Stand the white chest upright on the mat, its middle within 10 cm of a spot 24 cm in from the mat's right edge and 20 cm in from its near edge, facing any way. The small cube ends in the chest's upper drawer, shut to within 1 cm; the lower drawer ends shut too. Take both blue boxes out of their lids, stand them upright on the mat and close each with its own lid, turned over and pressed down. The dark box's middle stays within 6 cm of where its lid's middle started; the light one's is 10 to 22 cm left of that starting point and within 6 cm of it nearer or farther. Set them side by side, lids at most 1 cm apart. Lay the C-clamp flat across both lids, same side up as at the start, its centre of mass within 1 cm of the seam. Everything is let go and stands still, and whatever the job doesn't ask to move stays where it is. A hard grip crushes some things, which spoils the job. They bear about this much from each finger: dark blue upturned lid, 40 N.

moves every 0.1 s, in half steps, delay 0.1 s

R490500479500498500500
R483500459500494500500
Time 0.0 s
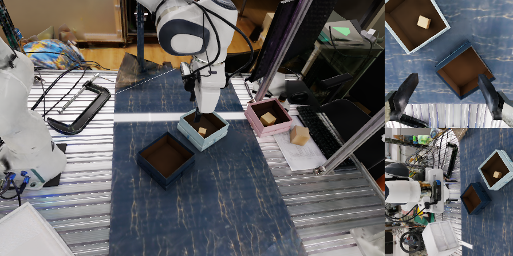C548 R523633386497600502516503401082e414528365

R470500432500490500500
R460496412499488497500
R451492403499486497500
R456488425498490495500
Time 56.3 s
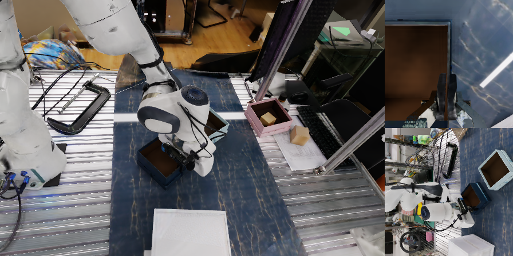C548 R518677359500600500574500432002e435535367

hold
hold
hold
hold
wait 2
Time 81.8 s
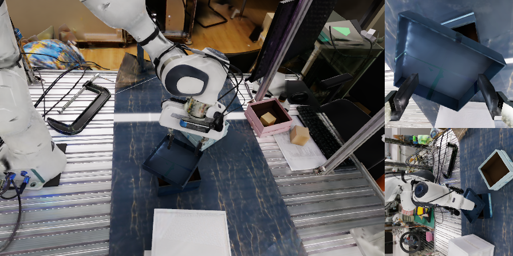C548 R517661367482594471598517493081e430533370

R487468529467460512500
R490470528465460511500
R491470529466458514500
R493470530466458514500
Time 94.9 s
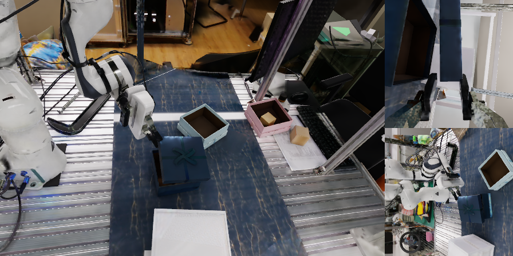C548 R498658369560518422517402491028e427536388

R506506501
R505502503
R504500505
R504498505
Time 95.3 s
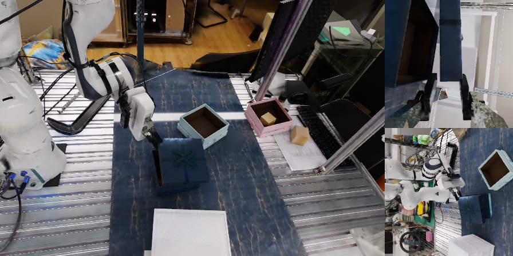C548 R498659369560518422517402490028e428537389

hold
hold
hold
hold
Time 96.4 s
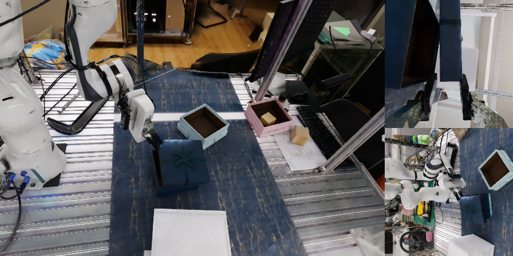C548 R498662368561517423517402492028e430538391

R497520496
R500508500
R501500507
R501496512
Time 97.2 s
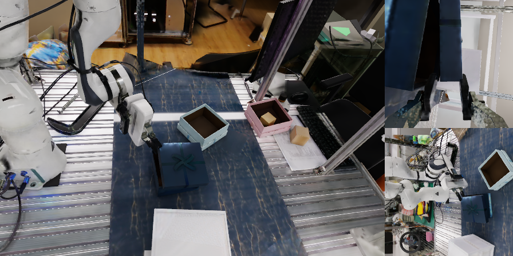C548 R498665368562516424517402492028e433541394

R479496518
R471496512
R466496505
R463496501
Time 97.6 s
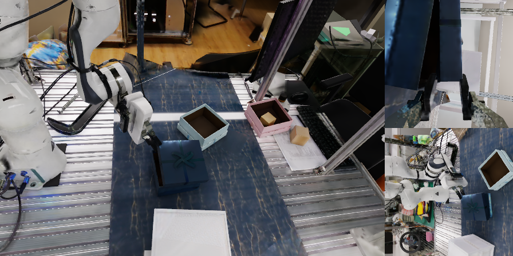C548 R498666371563517424517402492028e432541395

R462496499
R461496498498500495500
R461496498497500492500
R462498499498500490500
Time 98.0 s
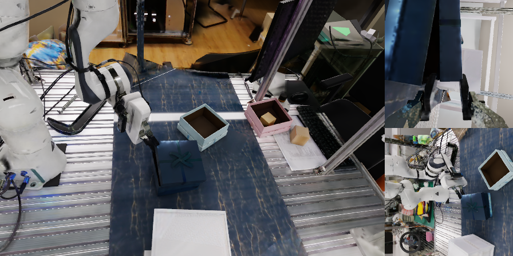C548 R496666371563517424517402492028e432541396

R464498499498502490500
R464498499497502492500
R463498501498502495500
R465498502500502496500
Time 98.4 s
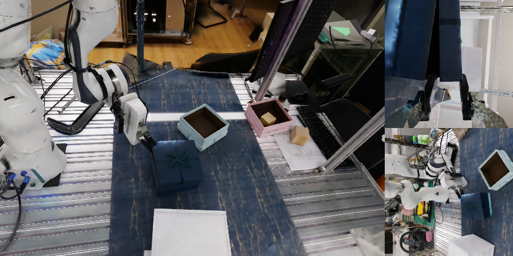C548 R493667371563515424514401492028e433542397

R465498502
R463496501504502497500
R463496501
R463496501
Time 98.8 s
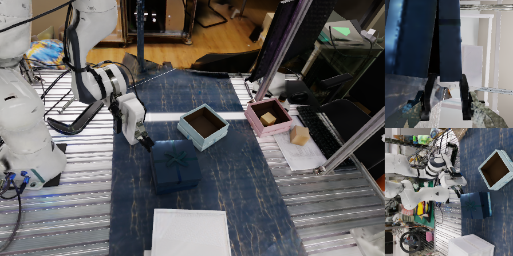C548 R492668371563515424514401492028e433543398

R462496503
R463496506500500500500
R465494507
R467494508499498502500
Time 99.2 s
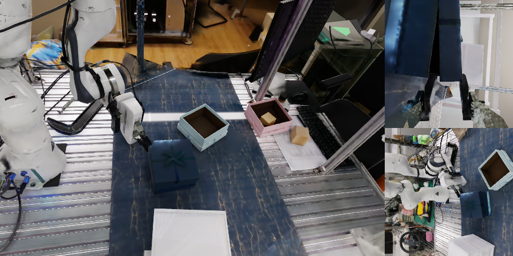C548 R490668372563516424514401491028e432543398

R469494507498498504500
R467496508
R468498506
R469500507
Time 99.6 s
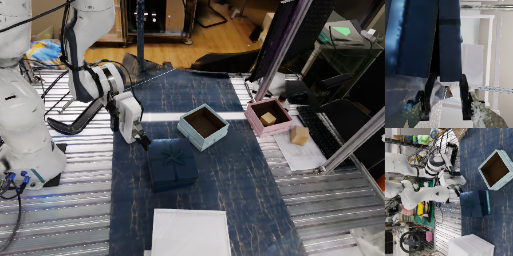C548 R489668373563516424514401492028e432543399

R470502505
R471504503
R471506503
R471506503
R471506503
R471506503
R471506503
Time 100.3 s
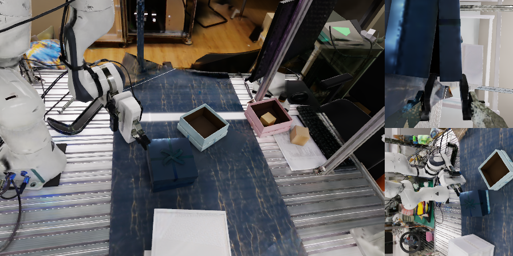C548 R488668373563516424514401492028e431543399

R474506502
R481506501
R488506498
R489506499
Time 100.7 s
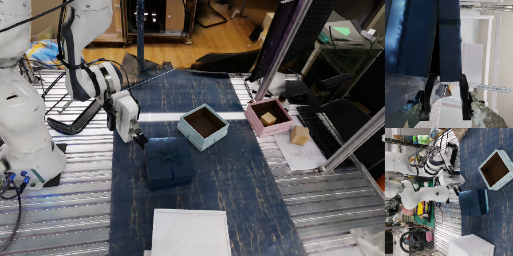C548 R486668374564515424515401493028e431543400

R490506497
R490506497
R490506497
R489506499
R489508499504502502500
R490508502
R490508502505502498500
R490508502505502498500
R490508502505502498500
R490508502
R490508502
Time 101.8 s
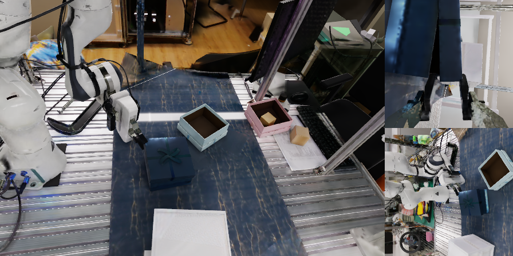C548 R486668374564515424514401492028e430543400

R490508502
R490508502
R490508502
R490508502
R490508502
R490508502
R490506502504502500514
R490504502504502500510
R490504502506502501505
R492508503507502504500
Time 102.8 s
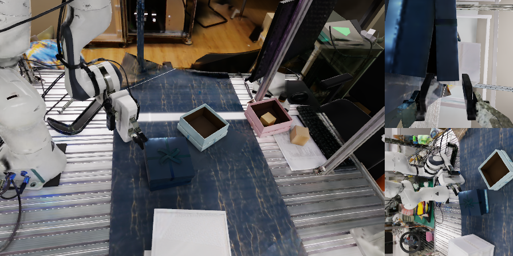C548 R486667374564514424513401493036e430543400

R492508503507502504500
R492508503507502504500
R485506512507502504500
R476504519507502504500
R466496534509500505500
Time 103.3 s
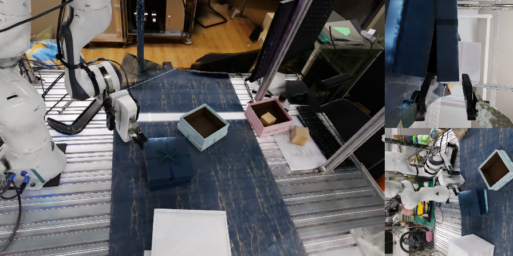C548 R485667374563514424513401493036e430543400

R461490549512500506500
R470476545523498516500
R482458534534498526500
R497434514540500532500
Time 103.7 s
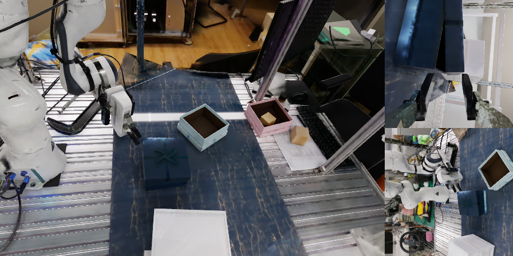C548 R479669380562521425518402487036e426540398

R505412496544500532500
R511412479548502534500
R516420470549500532500
R525440461549500532524
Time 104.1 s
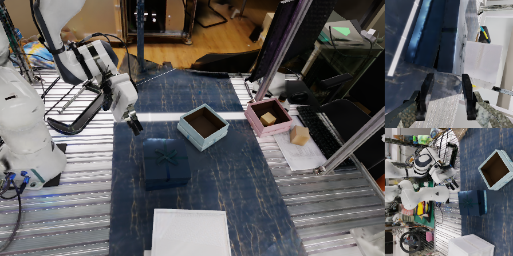C548 R480662383556546431535412469036e413530378

R533456458549500532524
R541472456546502533512
R550482456546500533500
R553488458544500532500
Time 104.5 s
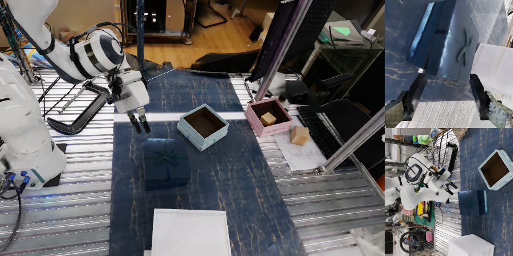C548 R485658379544571445550430449059e400528358

R555490459544502532500
R561486462542502531500
R568484461542500531500
R569486462542500528500
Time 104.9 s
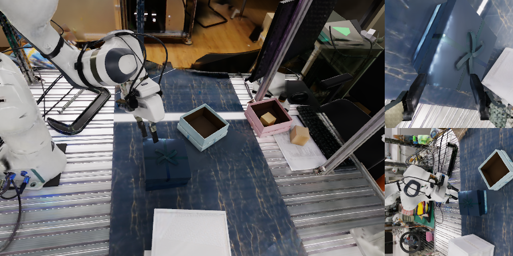C548 R491659374528589464560455434059e398528351

R567490463538500527500
R555496468526500520500
R545508478520498517500
R536516487519498516500
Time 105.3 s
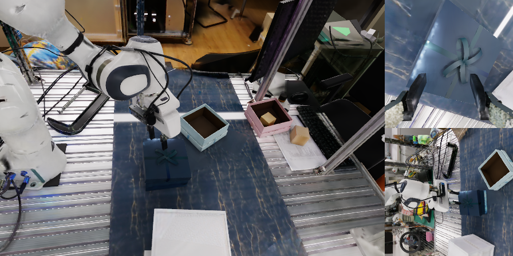C548 R498659370514598483565478427059e401529348

R533518488519498516500
R532516485515498515500
R530508482509498509500
R526506484506498505500
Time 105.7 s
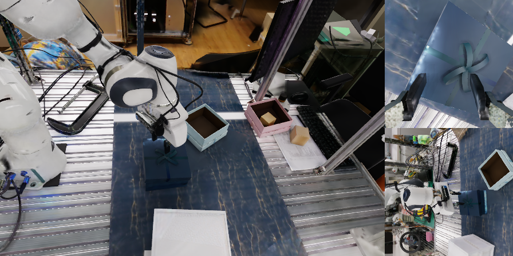C548 R500662370505600494566492425059e407529349

R523506487506498505500
R519510490510498507500
R518508487508498506500
R519504485
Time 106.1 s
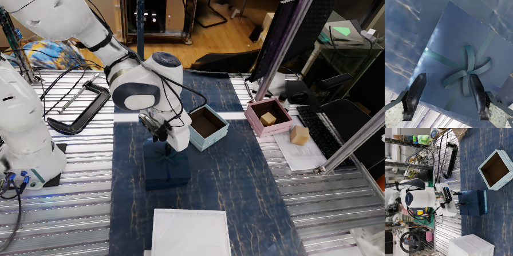C548 R500664370500600499566499425059e410529351

R521498486
R520496488
R520494488
R515494488
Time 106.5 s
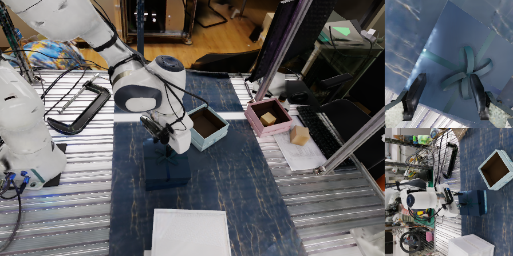C548 R501665369499600500567500426059e412529352

R509496491
R505498496
hold
hold
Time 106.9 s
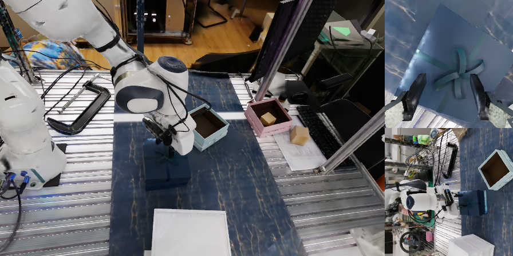C548 R503664368500600500567500426059e413529352

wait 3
R498504499
R498508499
R498514499
R500518500
R500520500
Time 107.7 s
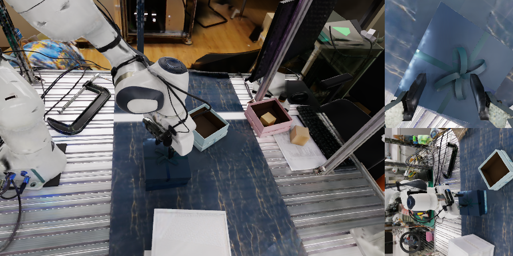C548 R503665368499600500567501426059e414529353

R500522500
R500522500
R498522499
R498524499
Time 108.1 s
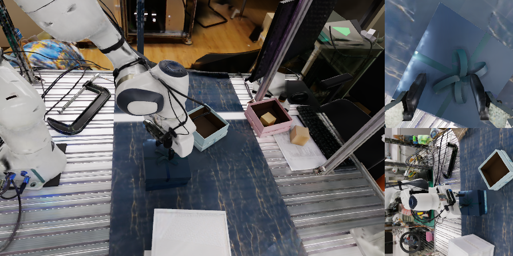C548 R503668368499600500567501426059e416529356

R496524498
R496522498
R495526497
R495528497
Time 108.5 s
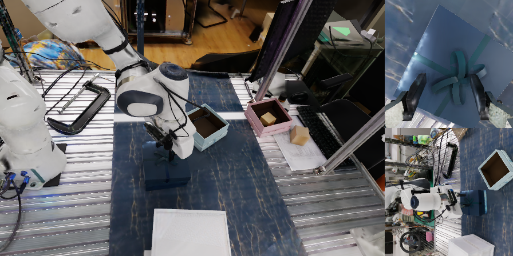C548 R503670368499600500567501426059e418529359

R495528497
R494526499
R494524499
R500500500
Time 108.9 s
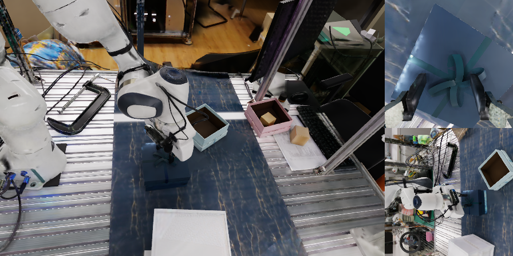C548 R504672368499600500567501426059e421530362

hold
hold
hold
R499476502
R500452504
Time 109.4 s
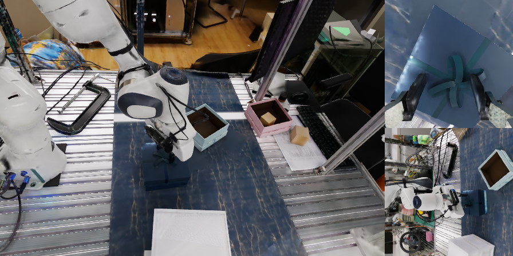C548 R504672368499600500567500426059e421530362

R524448524500502500494
R545448544504504500494
R553458550504504500489
R560474558504504502489
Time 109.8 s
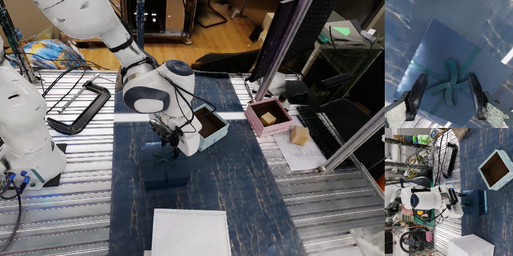C548 R508667371500600499568499426052e420530361

R567490557501502503489
R575502555498500504489
R562508537495500504489
R564512538494500503492
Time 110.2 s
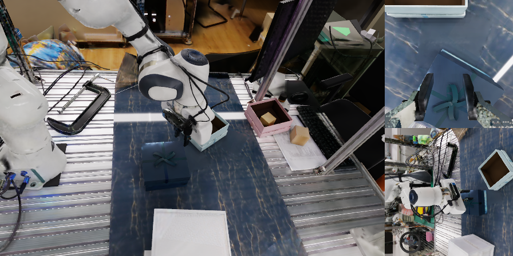C548 R518663380501600502567501426036e423531368

R567510540
R574506548
R560504536
R563504535
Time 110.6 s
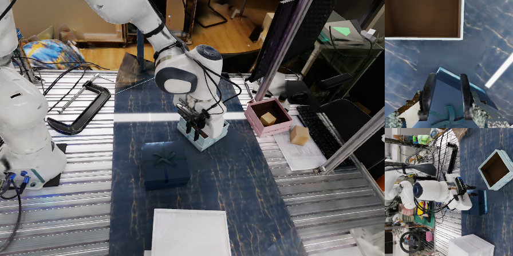C548 R527664387501600500567499426031e430535379

R567506535
R577504542
R562504532
R560510531
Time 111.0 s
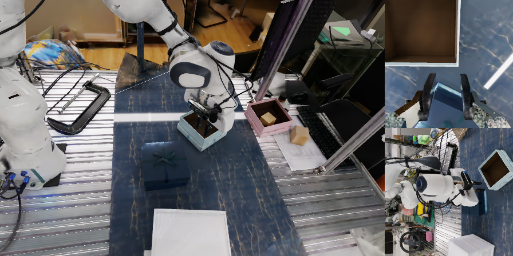C548 R537664393501600499567499426031e436539386

R553514528
R551514527
R547512522
R540510519
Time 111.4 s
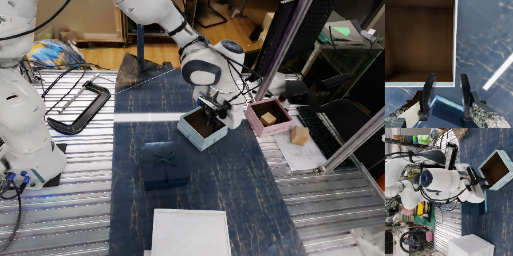C548 R544666399501600498567498426031e441544391

R528506510
R521508507
R518510505
R515512506
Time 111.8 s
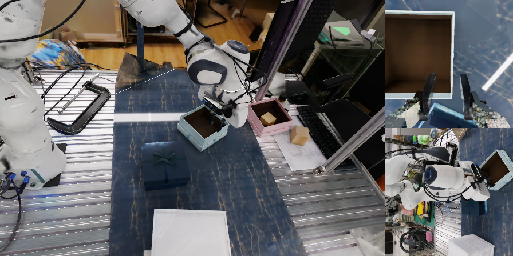C548 R549667401501600497567498426031e444547394

R515512506
R515512506
R517512507
R514510503
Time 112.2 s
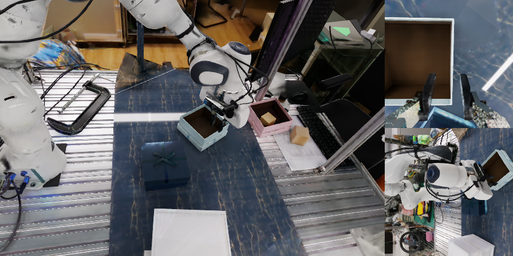C548 R550669402501600498567498426031e446549395

R509506500
R505504498
R504500497
hold
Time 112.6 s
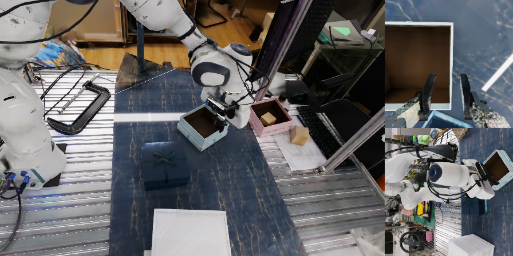C548 R552670403501600497567497426031e447550396

hold
R502500496
hold
hold
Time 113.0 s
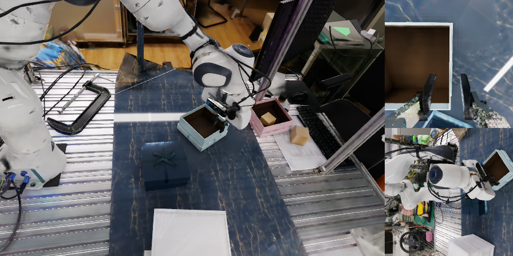C548 R552670403499600499567500426031e448550395

hold
hold
hold
hold
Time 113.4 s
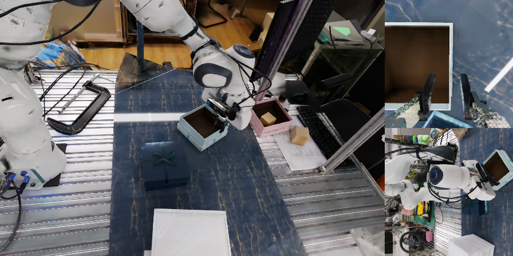C548 R552670403499600500567500426031e448550395

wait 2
R498512499
R500526500
R501544498
R501560498
R505558496
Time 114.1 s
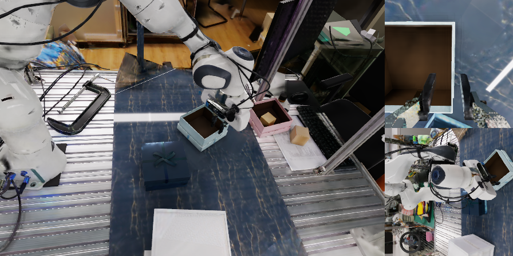C548 R551673403498600500567501425031e449552395

R507552495
R507532495
R508514497
R509502500
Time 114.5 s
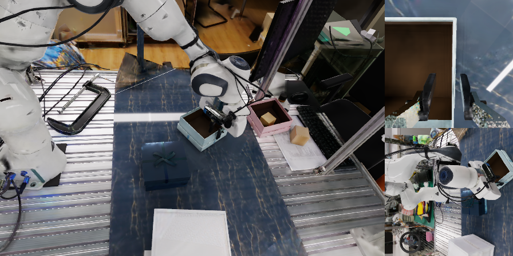C548 R551680403497600499567501425031e451555397

R509498500
R509500500500498496495
R505500498500498496495
R503502499501500498490
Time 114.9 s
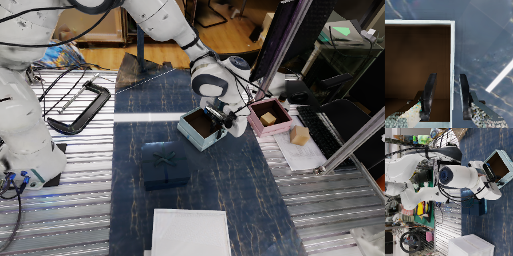C548 R552680403499600499567500426027e452555397

R498502499500500500490
R496502498500500500490
R496502498500500500491
R498502499500500500493
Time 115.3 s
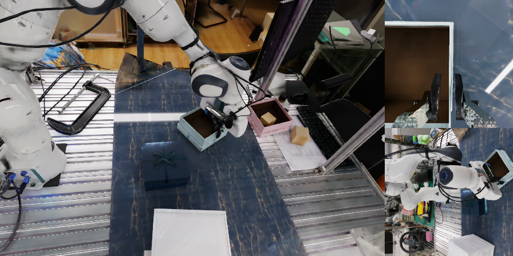C548 R552680403499600499567500426013e452555397

R496502498
hold
hold
hold
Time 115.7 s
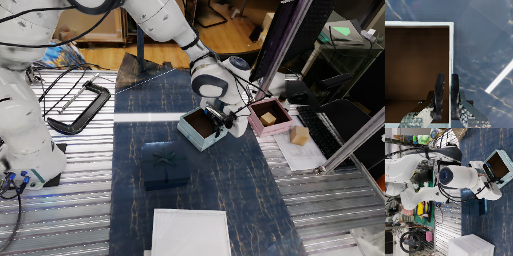C548 R552680403499600499567500426007e452555397

hold
R497500501500500500495
R499498502500500500495
hold
hold
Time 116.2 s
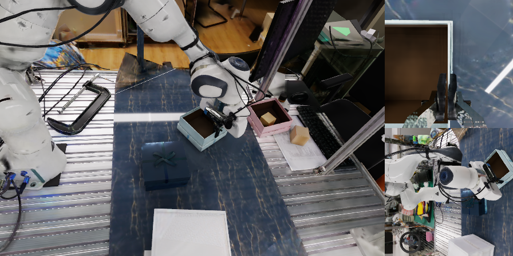C548 R552680402499600499567500426002e452555396

hold
R505492503500500500505
R512486504
R538486509
R563486513
R572490513
R571496510
R554504505
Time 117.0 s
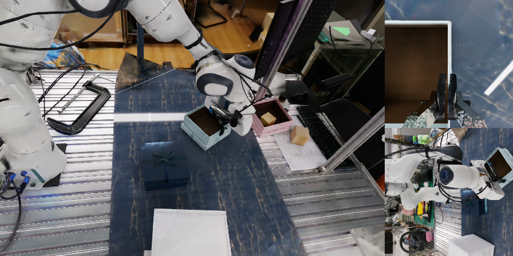C548 R558678404501600500567500426002e454557396

R537506503
R521480504
R514452503
R510404503
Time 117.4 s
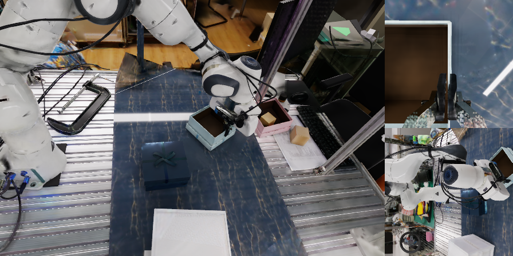C548 R562679405501600500568500426002e456559396

R507362499
R503356495
R497366494496504503500
R493412492495504502500
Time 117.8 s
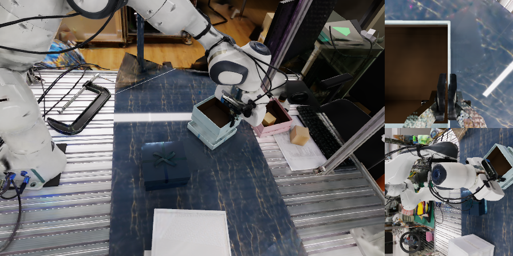C548 R564664406500600502568501427002e454555394

R491454491492504503500
R494482490490504502500
R494496490489506503500
R494496490489506503500
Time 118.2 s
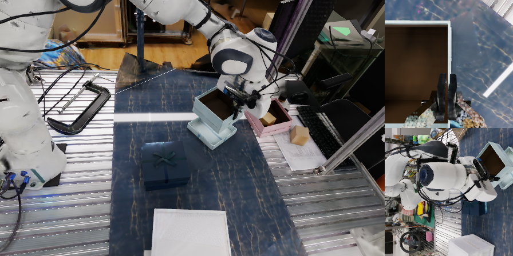C548 R564656406501600503569502427002e451551392

R495496488489506503500
R497494492493504501500
R501494494
R502496496
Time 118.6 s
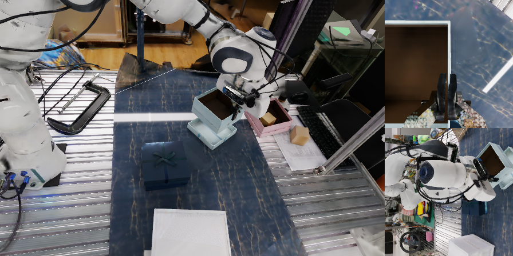C548 R563656405500600500567500426002e451551392

hold
hold
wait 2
R490498506500492500500
R478498509500482500500
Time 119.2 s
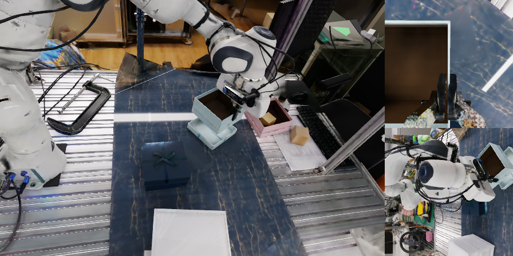C548 R563655404500600499567499426002e451551392

R455498517500466500500
R433498521502452501500
R413498525504444500500
R403494526507442499500
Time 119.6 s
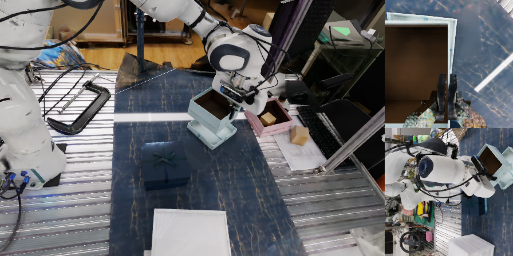C548 R559656406499600496577498436002e448550392

R397492525509440500500
R397490525509440500500
R398490523507438499500
R399492524508438497500
